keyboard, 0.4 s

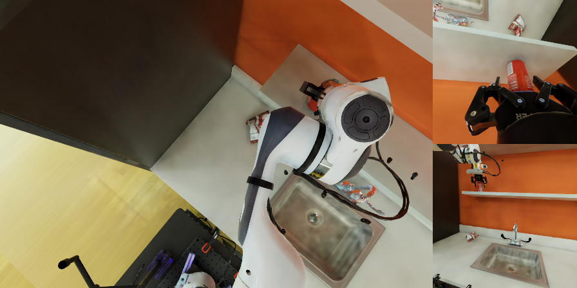R 297 673 249, 22 88 42, -88 -1 48, 88. Camera 1233, 1 98 18, 100 -1 0

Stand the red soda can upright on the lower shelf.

> r1
